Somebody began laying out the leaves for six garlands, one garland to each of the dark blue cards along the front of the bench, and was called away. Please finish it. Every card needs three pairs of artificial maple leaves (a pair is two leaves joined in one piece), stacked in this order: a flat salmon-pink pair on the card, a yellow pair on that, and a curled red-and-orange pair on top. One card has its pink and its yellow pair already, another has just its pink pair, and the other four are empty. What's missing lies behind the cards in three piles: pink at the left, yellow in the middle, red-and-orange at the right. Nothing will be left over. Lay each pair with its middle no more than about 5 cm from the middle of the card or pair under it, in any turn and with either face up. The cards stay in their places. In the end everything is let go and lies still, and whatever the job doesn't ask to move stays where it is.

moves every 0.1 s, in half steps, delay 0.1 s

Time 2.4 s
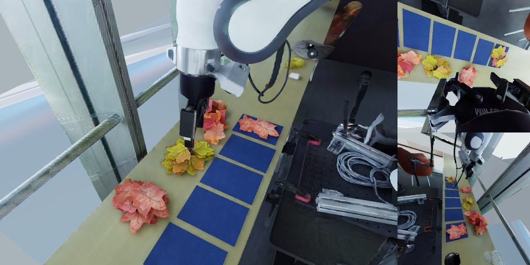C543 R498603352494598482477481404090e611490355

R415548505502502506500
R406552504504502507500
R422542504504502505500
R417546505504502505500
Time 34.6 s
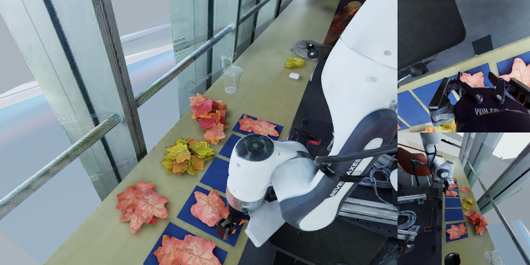C543 R530669328500600501424501435081e592509333

hold
R504496499
R504482499
R504470499
R504438499
R504406499
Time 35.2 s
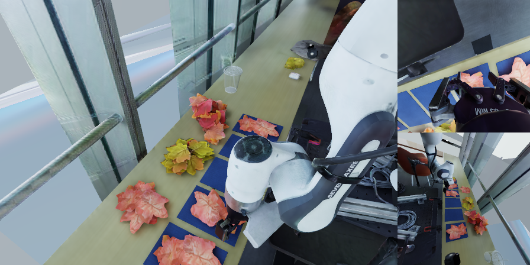C543 R529669328500600501424501435081e592509333

R481404508500496500509
R462412520500490500509
R445430531500484500507
R456456532500484500500
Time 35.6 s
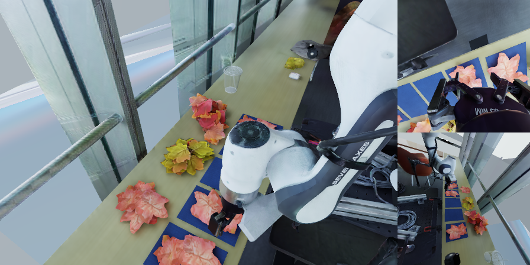C543 R524659327498600500424499435090e596505334

R448470537500480500500
R439476536500476500500
R425476535498472501500
R440484528500478500500
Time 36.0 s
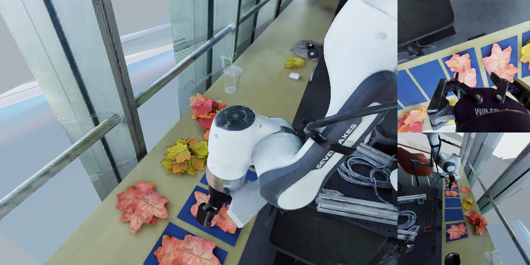C543 R515653331496600499429497429090e596504337

R434488528498476501500
R428490527498474501500
R417488529498470501500
R436492526500476500500
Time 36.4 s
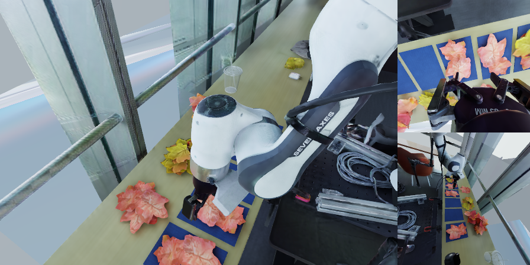C543 R505650334494600498436494423090e594506340

R430490529500476500500
R427490528500474500500
R414488529500470503500
R433492526500476503500
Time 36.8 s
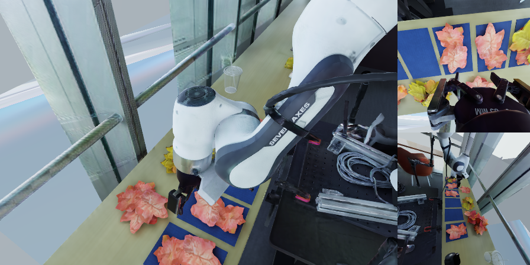C543 R494648337492600496445493417090e590510343

R430492529500476503500
R425492530500474503500
R412488533500470503500
R430490529501476502500
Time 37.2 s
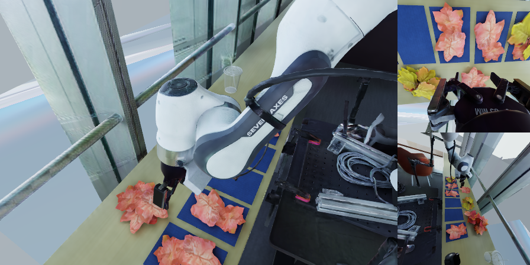C543 R484645339490599494453490412090e587514345

R425490530501476502500
R421490531501474502500
R415490530501472504500
R412488533501472504500
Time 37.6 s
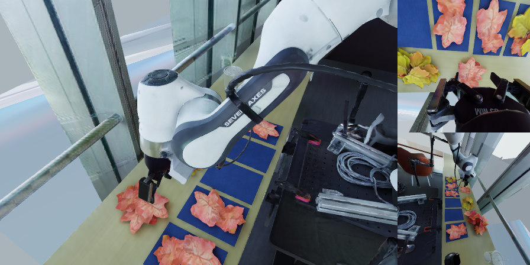C543 R474643342489599493463489408090e584520348

R418492533501474504500
R428494530501478504500
R449500523501482502500
R457500521503486500500
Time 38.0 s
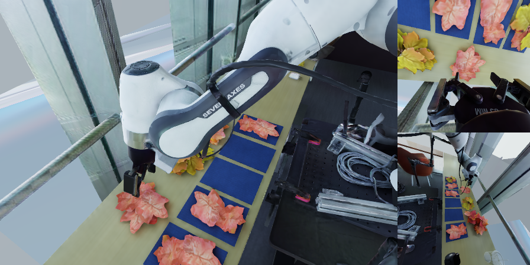C543 R463640345487599491472488405090e580528350

R463500518503488500500
R463498518503490500500
R469496519503490500500
R472498519503492500500
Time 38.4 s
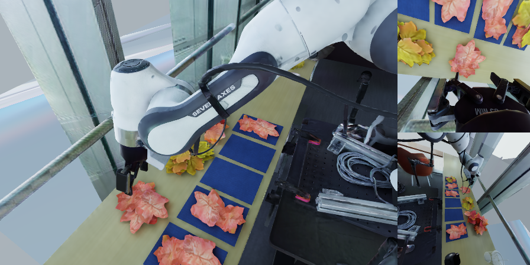C543 R458640346486599491475487404090e579533351

R476498521502492499500
R477498520502492499500
R477498520502492499500
R482500518503494500500
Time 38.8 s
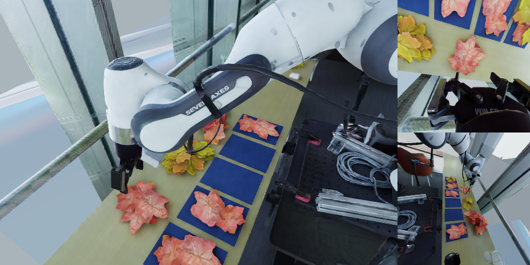C543 R455639347486599490476487404090e577537351

R487500516503494500500
R493502514503494500500
R496500514503494497500
R499500514503494497500
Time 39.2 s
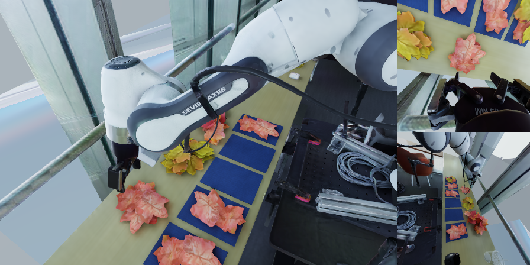C543 R453639347486598490476487404090e577540351

R499500514503494497500
R499500511
R499502508
R501502504
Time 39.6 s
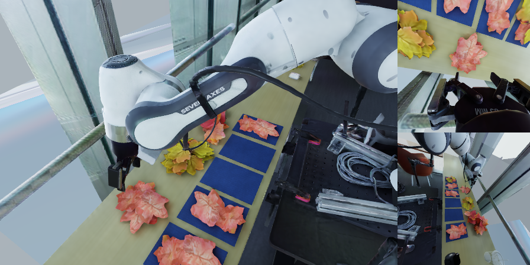C543 R453639349487599491478488403090e576541352

hold
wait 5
R511502498
R521508497
R549520495499500498500
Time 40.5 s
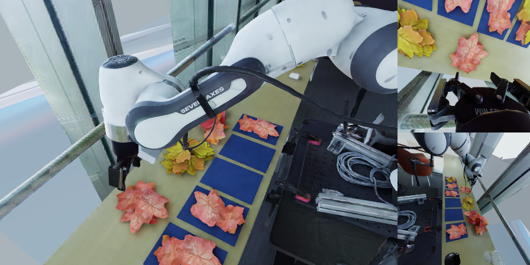C543 R453640349487599491479488403090e576541352

R573530493497502497500
R569520494
R579522493496502495500
R586524492495502494500
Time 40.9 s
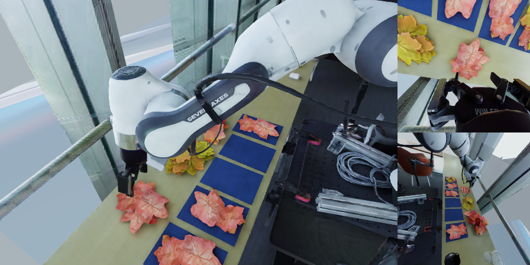C543 R459646348489599490479488403090e577538352

R593532492495504494500
R590546488493504492500
R585558488493504492500
R565544489493504495500
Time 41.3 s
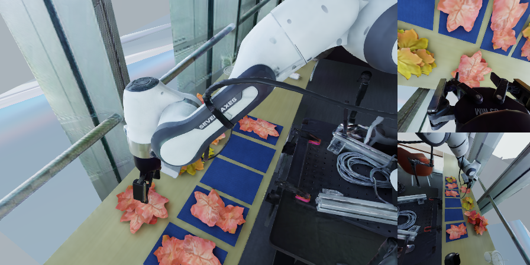C543 R468653347493599489478488403090e578534353

R545544491494504500500
R528544492496504501500
R516534494497504503500
R508538493495504504500
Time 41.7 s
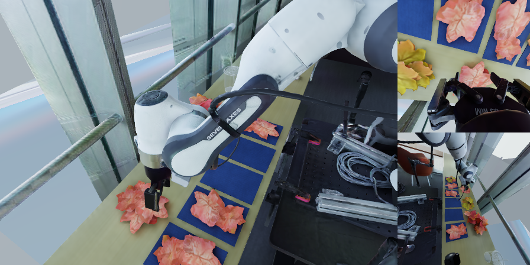C543 R475661345496599488478488403090e578534353

R502540496495504504500
R499532496495504504500
R496530495497504505500
R492526497497504505500
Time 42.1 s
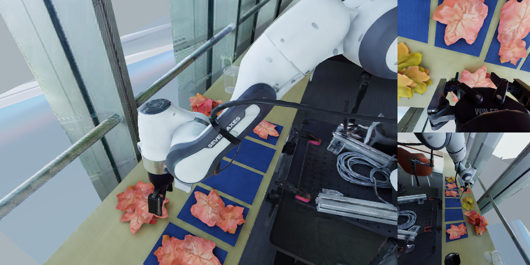C543 R476666345497599488478488403090e578537353

R490524495497504505500
R489522496498504504500
R489522496498504504500
R489520496498504504500
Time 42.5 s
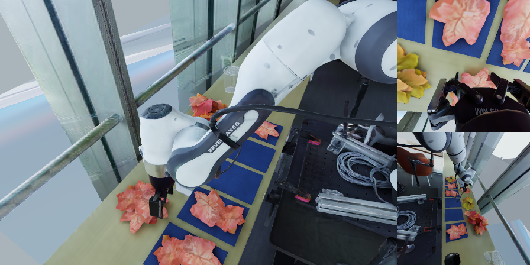C543 R476669345496599488478487403090e577539353

R489520496498504504500
R489520496498504504500
R489514496498504504500
R490510498498504504500
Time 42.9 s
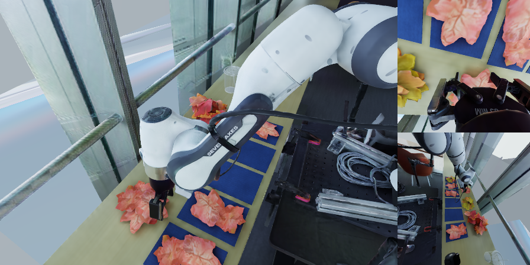C543 R476671344497599488478487403090e577541353

R490506498498504504500
R490504498498504504500
R490504498498504504500
R490504498498504504500
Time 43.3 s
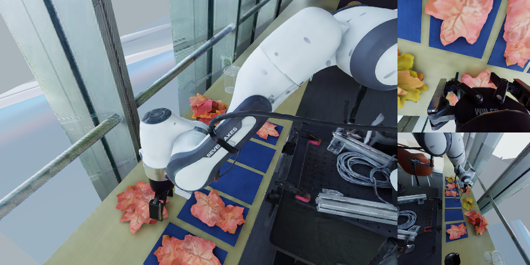C543 R476672344497599487477487403090e576541353

R493504498
R496504501
R498502504
R500500506
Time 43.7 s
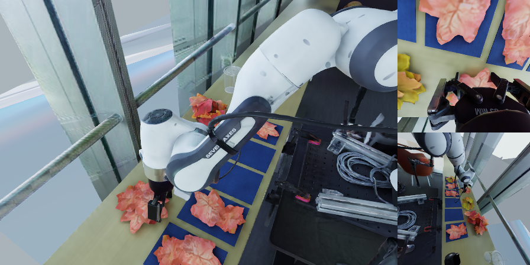C543 R475672343495599486476485404090e576542353

R500500506
hold
hold
hold
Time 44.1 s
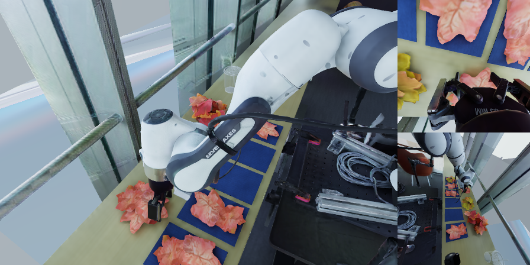C543 R475672344495599487476486404090e576542353

hold
hold
R503498500500500500465
R503498500500500500465
R503500500500500500467
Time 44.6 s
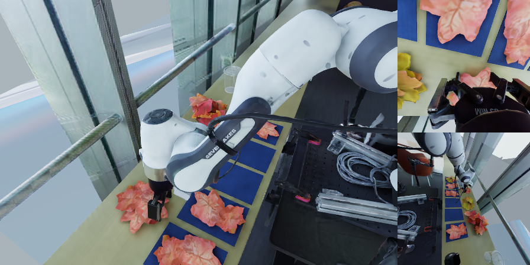C543 R474672344494599487476486404083e576542353

R507506496499500498478
R507506496499500498479
R507506496499500498479
R507506496499500498479
R507506496
R507506496
R507506496
R507506496
R507500496
R507494496
R507476496
R509456495
R510426497
R514398498
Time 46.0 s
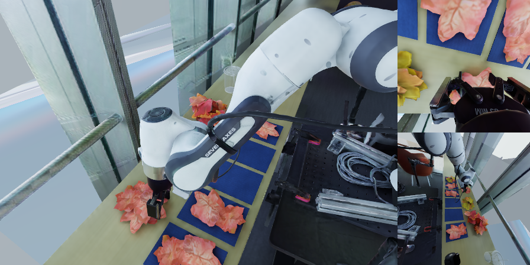C543 R473670344493599487476486404075e577541352

R549388511
R585388522
R593414526
R583438523
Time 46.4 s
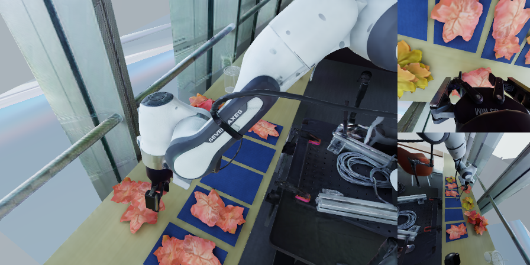C543 R475659345493599487476486404075e579532353

R565458518
R553472510
R542478506
R532478504
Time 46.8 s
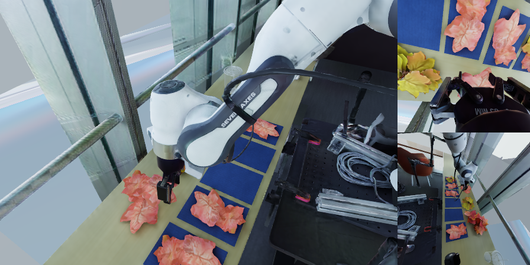C543 R483655348495599487476486404075e583523354

R524476503
R518474503
R514474501
R513476500
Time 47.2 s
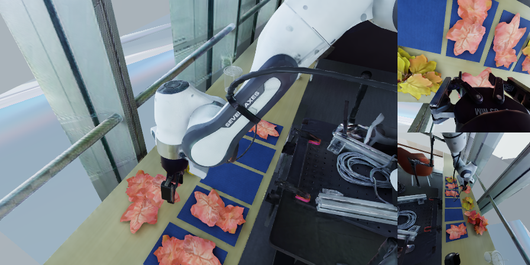C543 R485655348495599487476487404075e584521354

R511476501
R510480499
R509484498
R506492498
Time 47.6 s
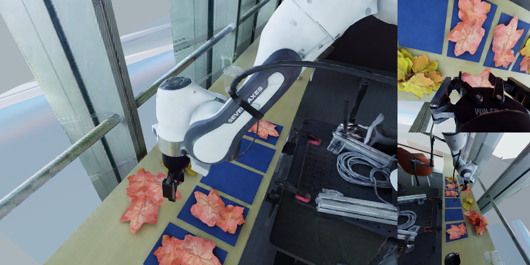C543 R486653349495599487476486404075e585519355

hold
hold
R497506500
R496504501
